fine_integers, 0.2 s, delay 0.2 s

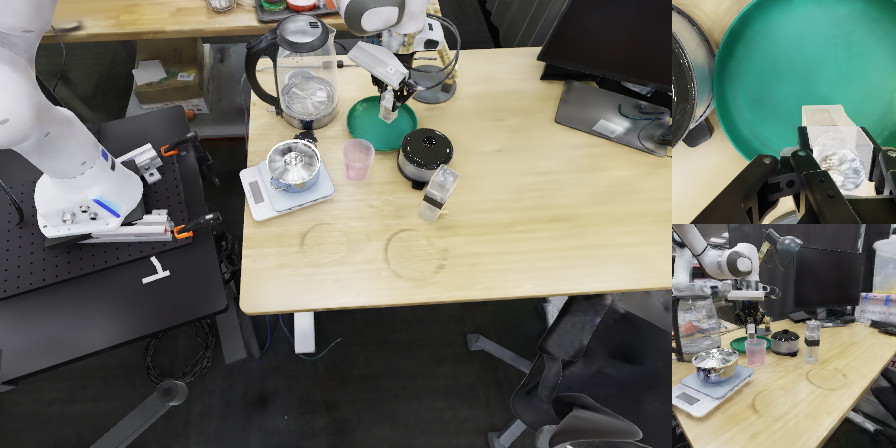R 694 5 70, -1 -2 -100, -43 90 -1, 37. Camera 332 -597 760, 15 42 -89, 94 -34 0
69430,508,7000,6820,-30478,205,3713

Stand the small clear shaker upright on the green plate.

70677,740,5865,6824,-30661,-3,0
